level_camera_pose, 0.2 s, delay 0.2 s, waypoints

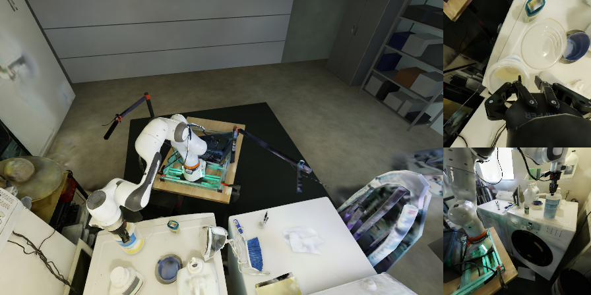R -451 1010 410, 0 100 2, 63 1 -77, 42. Camera 1206, 0 71 71, 100 0 0
R387752353500600502563501423042

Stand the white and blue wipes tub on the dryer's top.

R387753354500600500565500424042
